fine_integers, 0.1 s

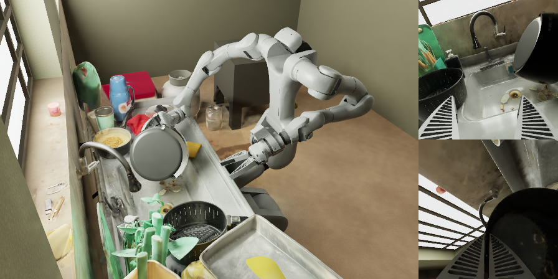R 618 -49 274, 67 70 27, -25 55 -80, 5. L 363 260 227, 93 1 -36, -10 -96 -27, 119. Camera 796 1252 1107, -28 -78 -56, -94 34 0
61797,-4943,27382,-10147,8156,-1504,460,36306,25991,22726,-24385,3491,-16660,11854

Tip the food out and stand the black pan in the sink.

61398,-4895,26914,-10082,8300,-1370,0,36306,25991,22726,-24385,3491,-16660,11854
